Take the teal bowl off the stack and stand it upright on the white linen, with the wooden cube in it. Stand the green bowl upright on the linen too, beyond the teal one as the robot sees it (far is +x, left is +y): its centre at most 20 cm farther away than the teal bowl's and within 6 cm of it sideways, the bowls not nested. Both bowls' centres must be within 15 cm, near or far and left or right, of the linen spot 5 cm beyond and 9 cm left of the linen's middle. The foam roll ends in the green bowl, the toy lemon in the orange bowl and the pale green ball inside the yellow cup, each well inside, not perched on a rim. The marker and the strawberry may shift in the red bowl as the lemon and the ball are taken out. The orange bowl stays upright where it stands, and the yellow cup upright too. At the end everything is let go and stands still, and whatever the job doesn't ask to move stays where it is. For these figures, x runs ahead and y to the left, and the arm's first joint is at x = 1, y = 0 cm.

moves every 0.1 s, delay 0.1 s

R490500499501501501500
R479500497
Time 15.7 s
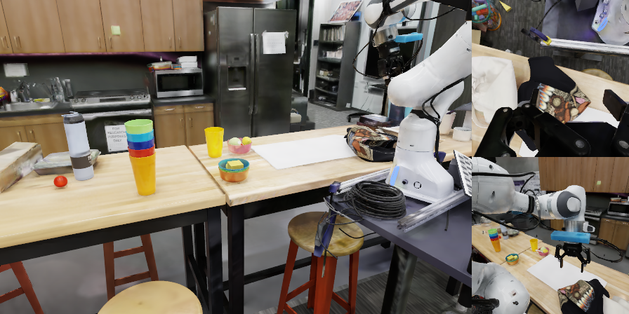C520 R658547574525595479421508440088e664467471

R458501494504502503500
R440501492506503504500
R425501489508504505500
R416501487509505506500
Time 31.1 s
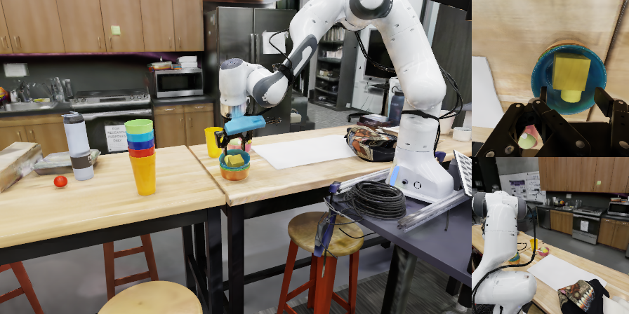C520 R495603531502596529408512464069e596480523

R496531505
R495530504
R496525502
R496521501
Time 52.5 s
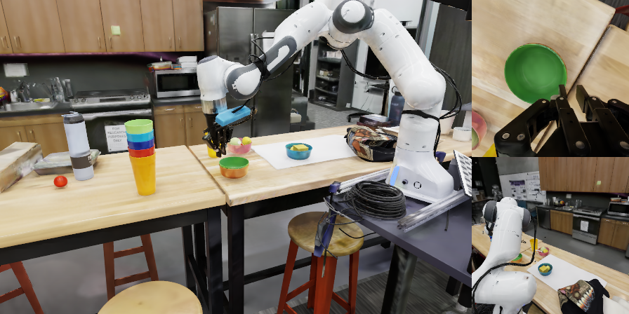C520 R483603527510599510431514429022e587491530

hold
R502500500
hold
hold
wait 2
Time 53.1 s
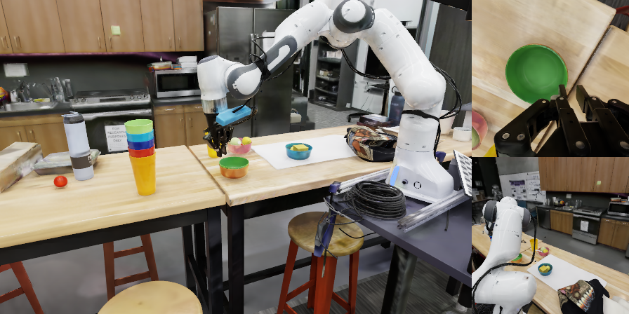C520 R483603527510599510431514429022e587491530

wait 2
R499509500
R500518501
R500525502
R498530503
R496530504
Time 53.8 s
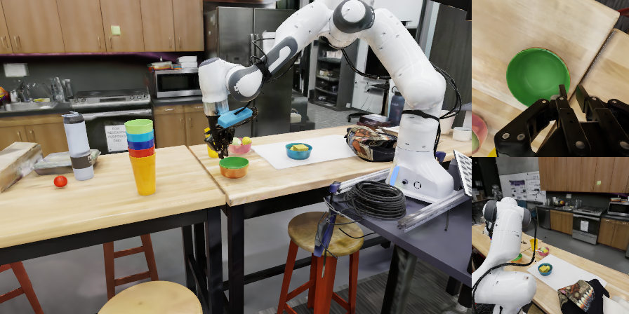C520 R485605526511599510431515429022e587491530

R495528504
R494524504
R493520504
R492515504
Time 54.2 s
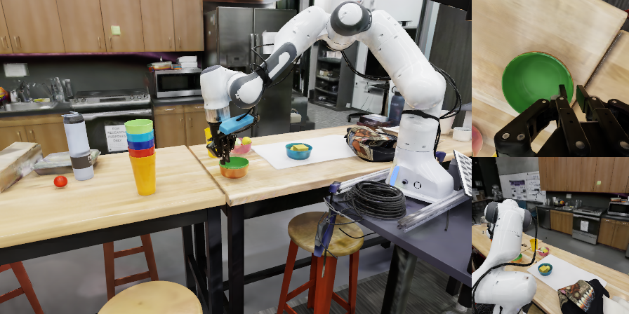C520 R486611527512599508431514429022e586493531

R491512503502500502500
R491510503502500502500
R491509503502500502500
R491509503502500502500
R491509503502500502500
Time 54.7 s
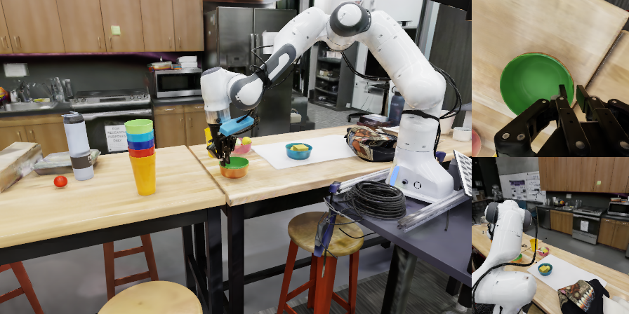C520 R486612527512599508431514429022e586494531

R492509503
R494507502
R494503501
R495500500
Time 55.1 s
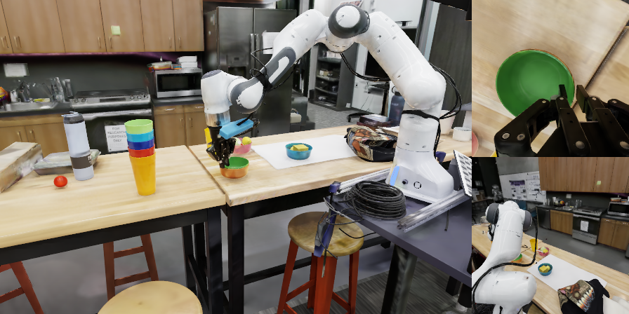C520 R485615528510599509431514429022e585495531

R496498500
R498498500
hold
hold
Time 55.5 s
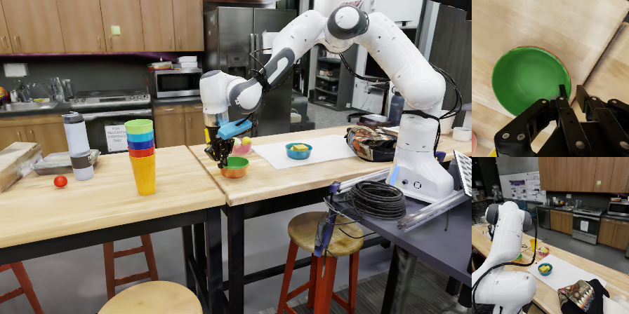C520 R484615527509599509431513429022e584495531

R502500501
R502500500
R502500500
R502500500
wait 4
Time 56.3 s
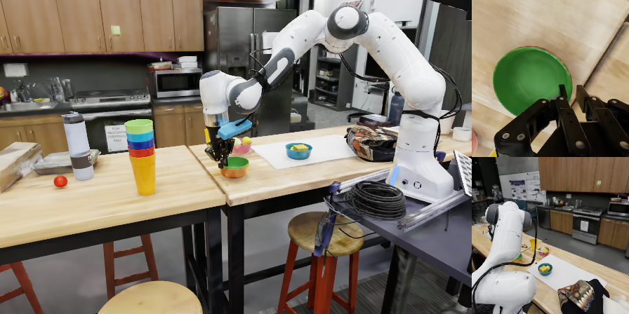C520 R484615528510599510431514429022e584496531

hold
R500499499500500500478
R500499499500500500478
R500499499500500500482
R500499499500500500493
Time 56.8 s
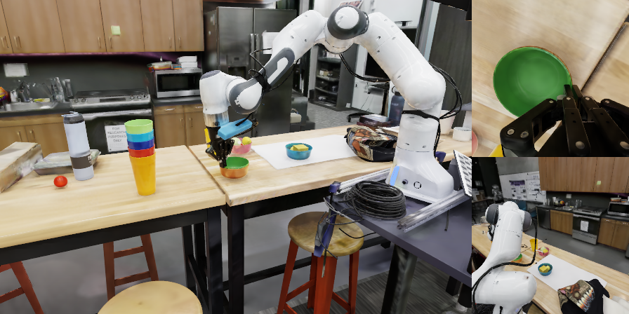C520 R484615528510599510431514429005e584496531

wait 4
R500499495
R500498490
R500498484
R501498480
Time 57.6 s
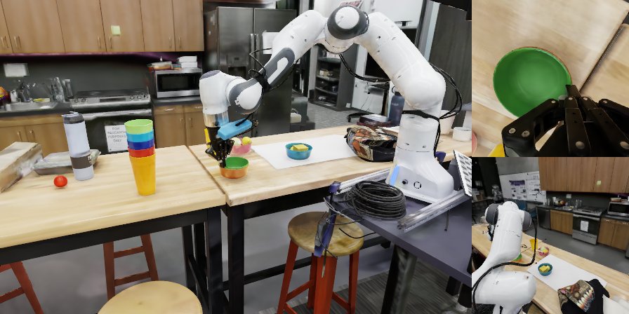C520 R484615526510599510431514429003e584496530

R501498479
R502498481
R503498488
R503498494
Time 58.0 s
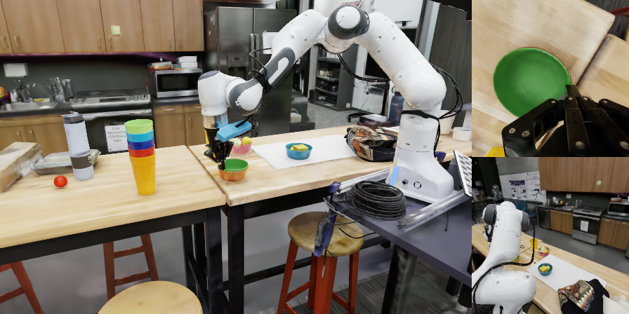C520 R483615520510599510431514429003e583495528

R504499498
R504499500
R504499500
R504499500
R504499500
R504499500
R503499500
R503499500
R503498500
R503498500
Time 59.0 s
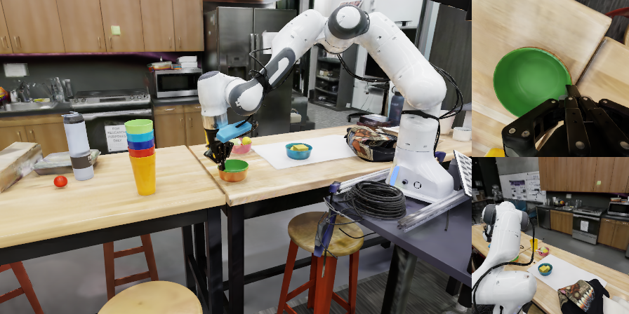C520 R484615519510599510431514429003e583495528

R502498500
R501498499
hold
hold
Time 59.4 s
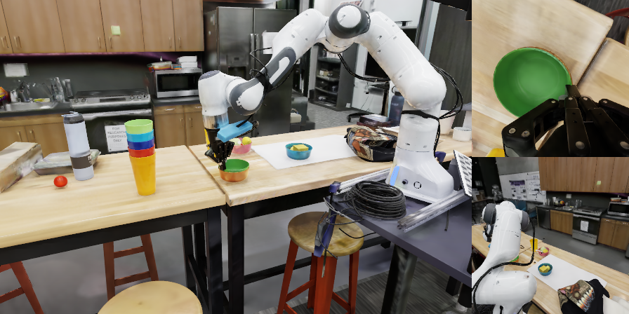C520 R484614520510599510431514429003e583495528

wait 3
R501489500
R502477500
R503463501
R504453503
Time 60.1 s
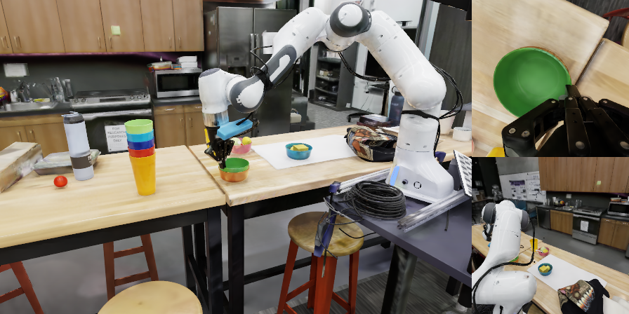C520 R484611519510599509430513430003e585493528

R505456504
R506463505
R506479504
R505491503
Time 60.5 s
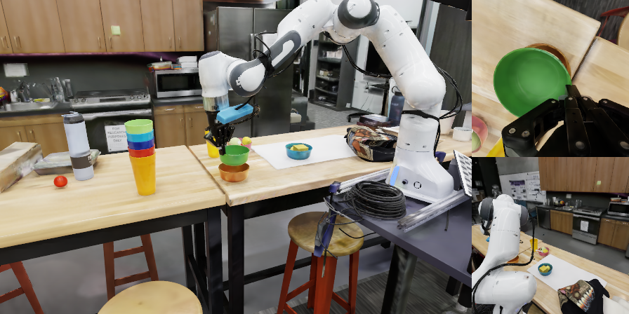C520 R484598520509599510429513431003e589488526

R504499502
R502502501
R501502501
hold
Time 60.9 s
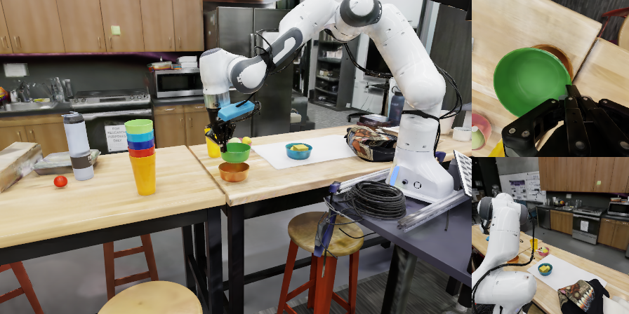C520 R485597520510599510429514431003e590486526

hold
hold
hold
hold
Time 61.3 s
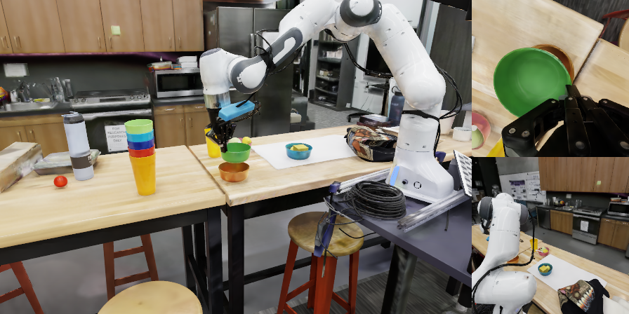C520 R486597520510599510431514429003e590486526

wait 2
R504500509
R510501519
R522502536
R534502550
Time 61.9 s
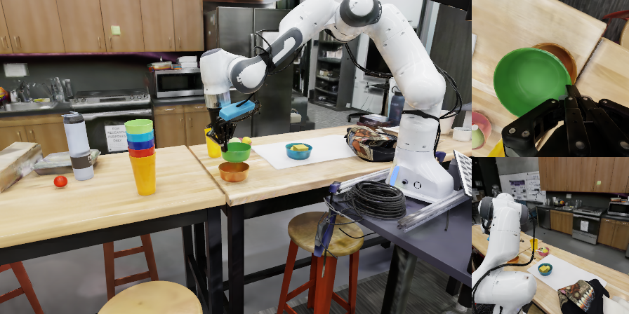C520 R487597523511599509431514429003e591486527

R543502561
R548501566
R550501567
R551500566502499503497
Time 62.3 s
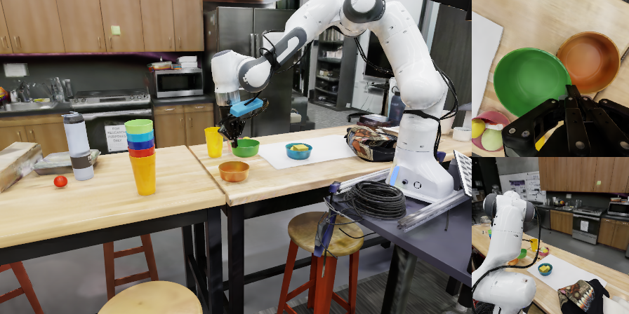C520 R497599541512599508431514429003e597482533

R551500564502499503497
R551500563502499502497
R550500563
R549500563
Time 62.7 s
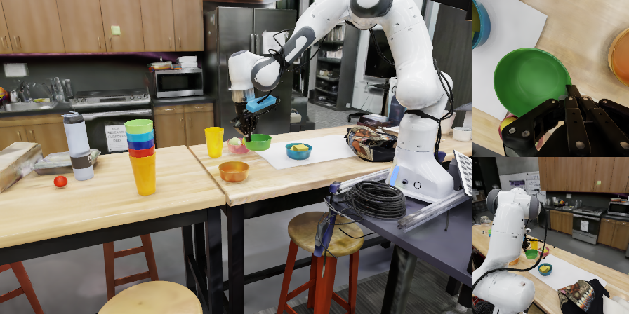C520 R511600563512599508431514429003e606477536

R548501563502500503497
R547501563502500503497
R547501563
R545501562
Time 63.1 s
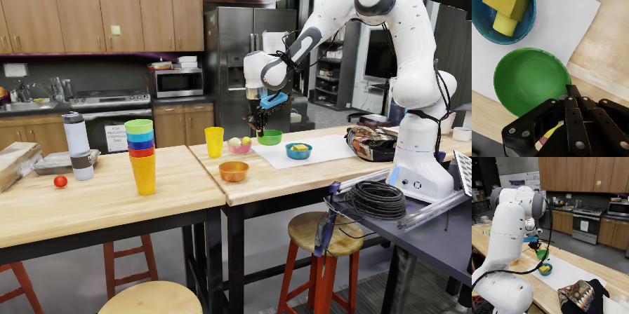C520 R525601583512599509430514430003e612475540

R538510553
R531519544
R518528525
R506535511
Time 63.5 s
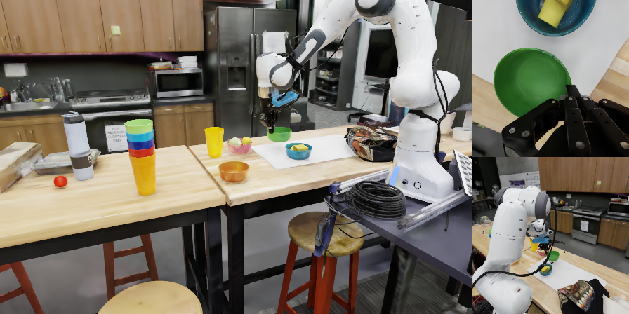C520 R538603601511599509430514430003e616475543

R498535502
R495532501
R495522502
R495513504503499501497
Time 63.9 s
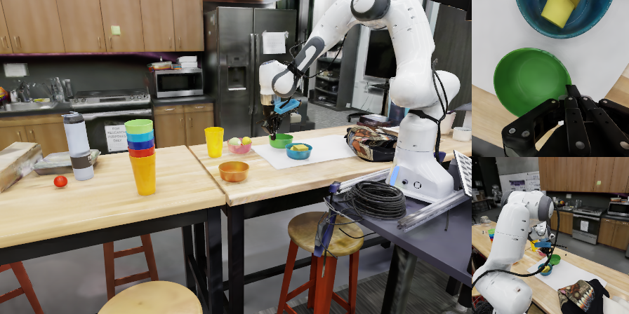C520 R540612601511599507431512429003e615478547

R495506505503500501497
R495504505504500501497
R495504505504500501497
R495504505504500501497
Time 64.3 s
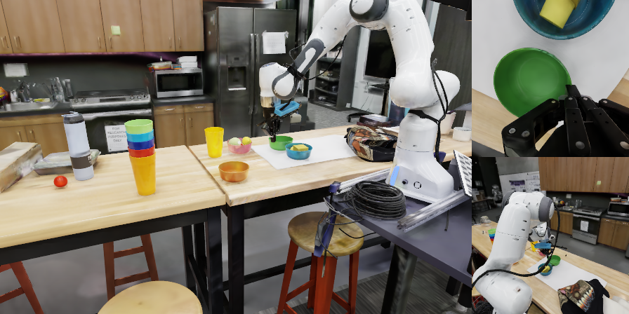C520 R539614601511599507431512429003e615479548

R496504504
R498503502
R499502501
hold
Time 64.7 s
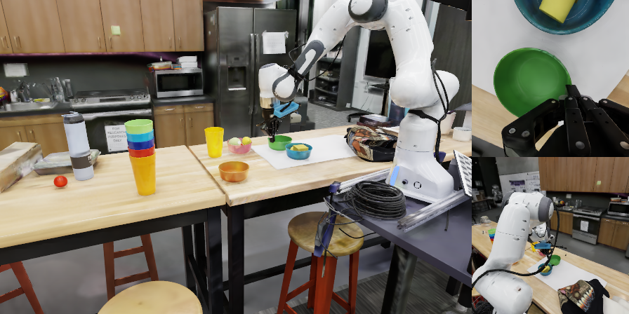C520 R538614602510599510431514429003e614479548

hold
hold
hold
R500500500499500500540
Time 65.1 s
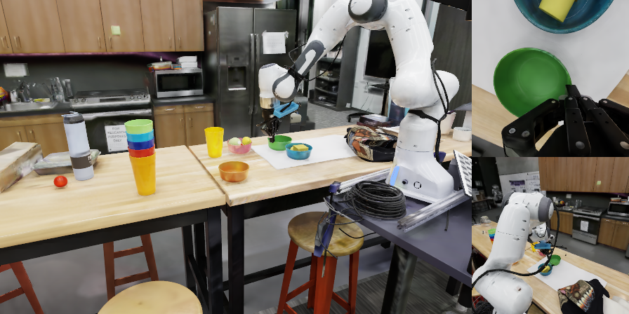C520 R538614602510599510431514429003e614479548

R500499500499500500540
R500491500499500500537
R500483501499500500528
R513475492498508502518
